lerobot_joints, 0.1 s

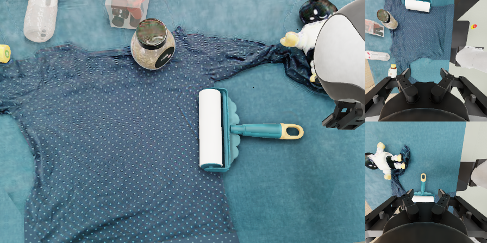R joints 2 -26 -8 -159 8 133 36, 357 -257 202, 0 16 -99, -100 4 1, 71. L joints 0 -40 1 -153 0 113 44, 330 254 307, -1 -2 -100, -100 -4 1, 85. Camera 78 -3 848, 37 -3 -93, -8 -100 0
{"right_j1.pos": 1.7, "right_j2.pos": -25.5, "right_j3.pos": -7.7, "right_j4.pos": -159.4, "right_j5.pos": 8.4, "right_j6.pos": 132.5, "right_j7.pos": 36.4, "right_grip.pos": 83, "left_j1.pos": -0.1, "left_j2.pos": -40.1, "left_j3.pos": 1.0, "left_j4.pos": -153.3, "left_j5.pos": -0.4, "left_j6.pos": 112.5, "left_j7.pos": 44.1, "left_grip.pos": 100}

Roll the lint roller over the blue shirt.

{"right_j1.pos": 7.6, "right_j2.pos": -15.0, "right_j3.pos": -13.9, "right_j4.pos": -160.2, "right_j5.pos": 22.1, "right_j6.pos": 143.0, "right_j7.pos": 24.9, "right_grip.pos": 70, "left_j1.pos": -0.1, "left_j2.pos": -40.1, "left_j3.pos": 1.0, "left_j4.pos": -153.3, "left_j5.pos": -0.4, "left_j6.pos": 112.5, "left_j7.pos": 44.1, "left_grip.pos": 100}
